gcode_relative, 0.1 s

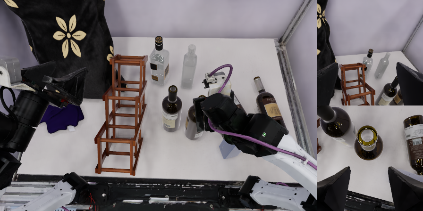R 209 -134 283, 74 20 -64, 25 -97 -1, 59. L 202 215 529, 93 -32 16, -35 -91 22, 84. Camera -120 -7 981, 45 3 -89, 2 -100 -2

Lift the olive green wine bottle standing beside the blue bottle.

T1 G91 G1 X0.3 Y-0.2 Z0.3 A0.0 B0.0 C0.0 S59.2
